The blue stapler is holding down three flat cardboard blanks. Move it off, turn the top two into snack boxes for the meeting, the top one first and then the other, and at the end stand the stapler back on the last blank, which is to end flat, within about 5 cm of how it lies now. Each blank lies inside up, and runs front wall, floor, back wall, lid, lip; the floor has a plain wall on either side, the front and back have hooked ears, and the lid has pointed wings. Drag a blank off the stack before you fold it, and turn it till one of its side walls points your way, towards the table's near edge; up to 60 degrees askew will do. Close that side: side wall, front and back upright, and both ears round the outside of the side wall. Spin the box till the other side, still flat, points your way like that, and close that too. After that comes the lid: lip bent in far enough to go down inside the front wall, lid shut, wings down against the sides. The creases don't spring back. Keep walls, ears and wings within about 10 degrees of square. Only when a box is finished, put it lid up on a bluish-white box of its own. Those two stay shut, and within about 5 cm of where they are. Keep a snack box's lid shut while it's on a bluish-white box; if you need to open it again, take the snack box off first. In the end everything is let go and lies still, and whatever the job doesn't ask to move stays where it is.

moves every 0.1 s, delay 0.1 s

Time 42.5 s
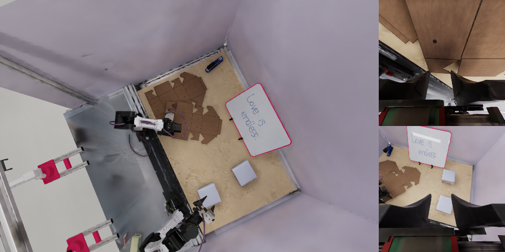C584 R529780177572536559565493424056 L458872266490600499598510484059

L507479491501501503490
L506485493
L502492496
L501494497
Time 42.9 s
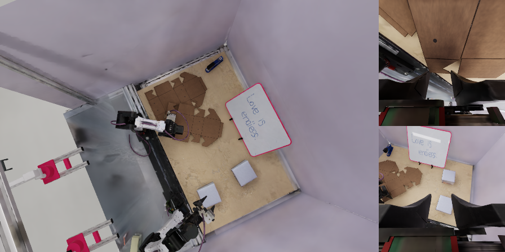C584 R529780177572536559565493424056 L460868264488599500597512481059

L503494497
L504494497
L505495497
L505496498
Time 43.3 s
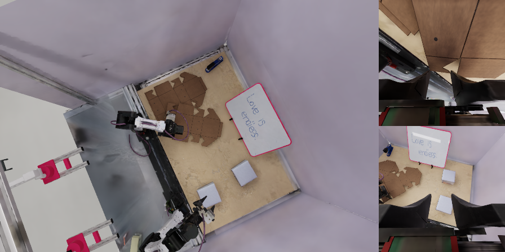C584 R529780177572536559565493424056 L459867264486599500598513482054

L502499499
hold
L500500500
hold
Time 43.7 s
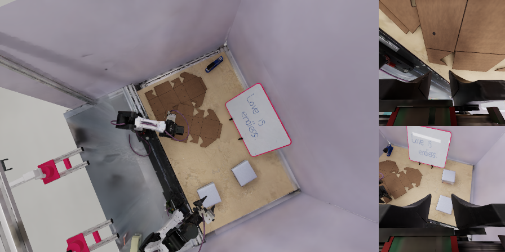C584 R529780177572536559565493424056 L460866264487599500598513483049

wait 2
L496503501499502492517
L491507502498503484517
L490512502498503483518
L494514502499503485506
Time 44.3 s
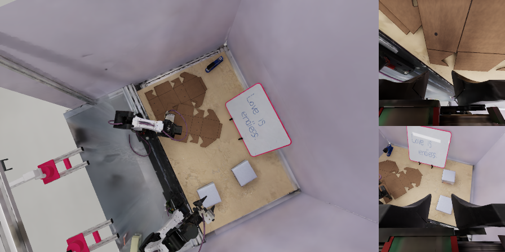C584 R529780177572536559565493424056 L459867264490599499598510483065

L504512501499503490500
L506512501500503495500
L504509501500503496500
L503507500500503497500
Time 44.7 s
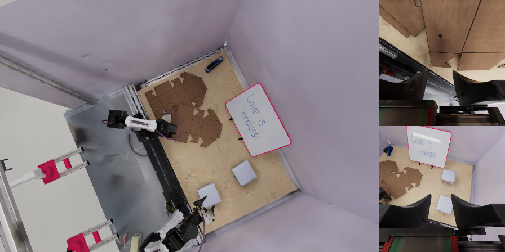C584 R529780177572536559565493424056 L456870264500600498598499483070

L500506500500503498500
L499507501500503499500
L499508501500503499500
L499511501500503499500
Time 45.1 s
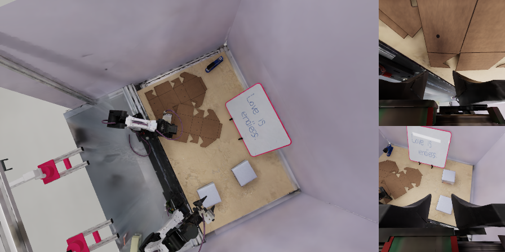C584 R529780177572536559565493424056 L457870264501600498598498483070

L499513501500503499500
L499514501500503499500
L499514501500503498500
L500513501500503498500
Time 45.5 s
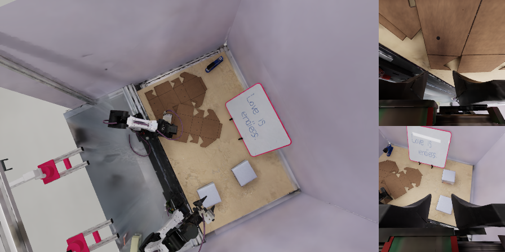C584 R529780177572536559565493424056 L457872264501600498598499482070

L500510501500502498500
L501507501
L500506501
L499505501
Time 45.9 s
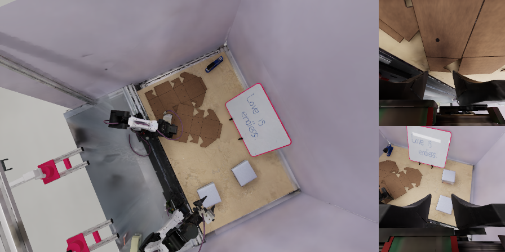C584 R529780177572536559565493424056 L457874264501600498598498482070

L499505501
L499504501500502499493
L500502501500502499493
L501501501500501499495
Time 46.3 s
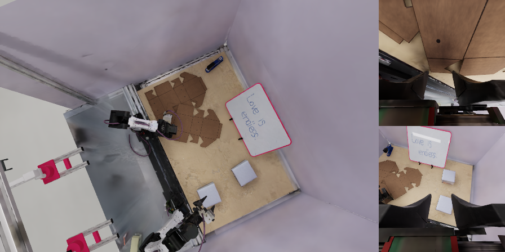C584 R529780177572536559565493424056 L456875264501600498598499480067

L503501500
L504501500
L504501501
L504501501500500498494
L503501500500500498494
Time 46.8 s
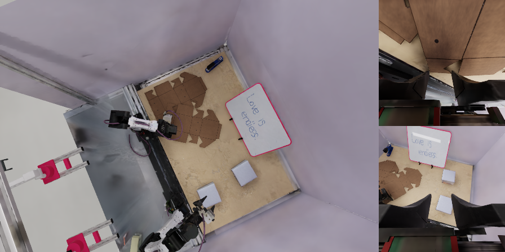C584 R529780177572536559565493424056 L456875264500600498598499479064

L504501500500499498495
L505501501
L505501500
L505501500
L505501501501499498493
L505501501501499498493
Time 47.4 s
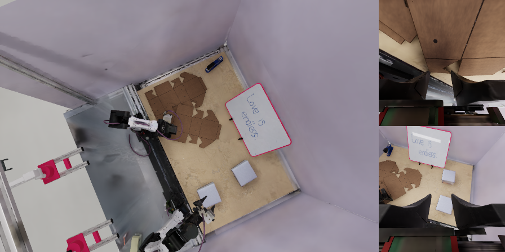C584 R529780177572536559565493424056 L455875264500600498598499479060

L505501500500499498493
L505501500500499498504
L505501501
L505501500
L505501500
L505501500
L505501500
L505501501
L505501501
L505501500
L505501500
L503498500495500500500
L501495500489501502500
L500492500482502504500
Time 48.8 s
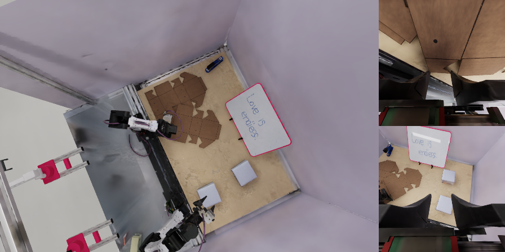C584 R529780177572536559565493424056 L456875264500600497598499479059

L497489497477503506500
L497486494474505506500
L499483492473506505500
L499484492480506503500
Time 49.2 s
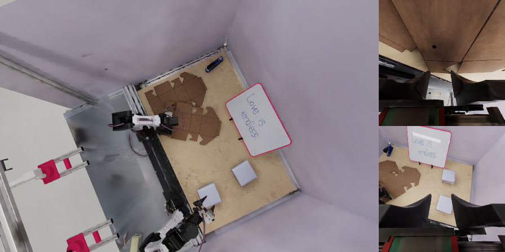C584 R529780177572536559565493424056 L456874266496598479598500481059

L499487492486505501500
L500489492492504500507
L501489492493502500500
L501490494494501500500
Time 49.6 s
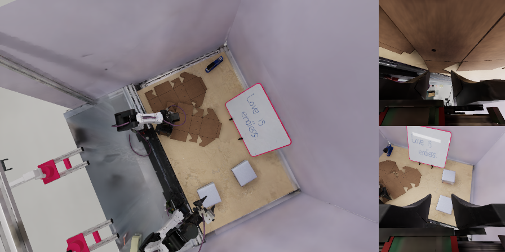C584 R529780177572536559565493424056 L455873266494595470597499476059

L502490494495500501500
L502492496496499501500
L502494497497499501514
L500497498498499501508
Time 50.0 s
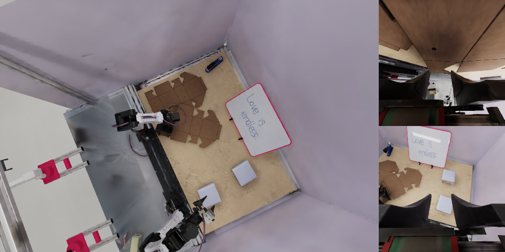C584 R529780177572536559565493424056 L456871265494594467597498476060

L499499499499499501505
hold
hold
hold
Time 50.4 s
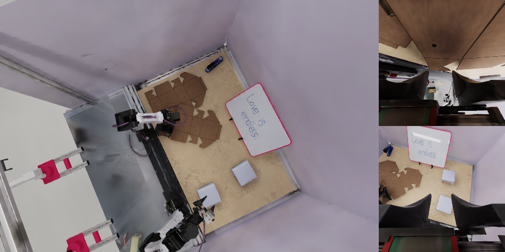C584 R529780177572536559565493424056 L456870264493593464597498476067

hold
L500501501504500498500
L500502502507499497500
L500504503514498494500
L500506504521498491500
L499509504523497490500
L500512507523495490500
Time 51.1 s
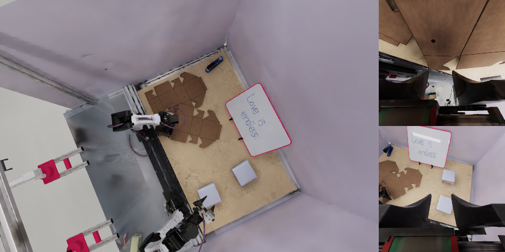C584 R529780177572536559565493424056 L456870263499597474597495475067

L502514509517494493500
L503515509512494496500
L504512508507495497500
L504510506505496498500
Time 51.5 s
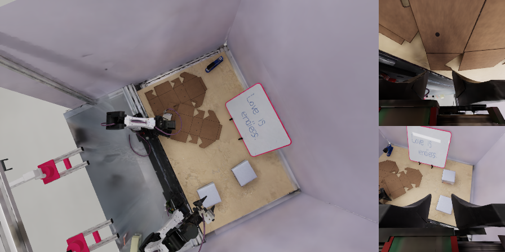C584 R529780177572536559565493424056 L454871264504599486597493475067

L502508505504498498500
L502507504504498499500
L501507504504499499500
L501507504504499499500
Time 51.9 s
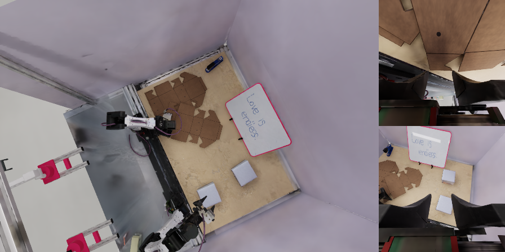C584 R529780177572536559565493424056 L455872264505599488597493477067

L500506503503499499500
L500503502
hold
hold
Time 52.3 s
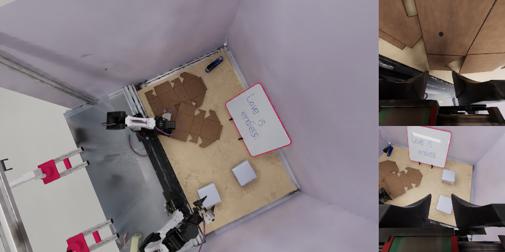C584 R529780177572536559565493424056 L455874266505599491597493478067

hold
hold
R498508510496496498500 L500487499
R497517520493492495500 L500474499
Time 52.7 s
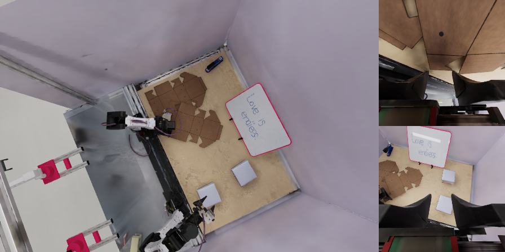C584 R529780177572536559565493424056 L455874266505599491597493478067

R496525530489489493494 L504470503
R500526530487490490494 L509471507
R505514519491496490500 L505482507500501501500
R508511518492497489500 L511488516501502503494
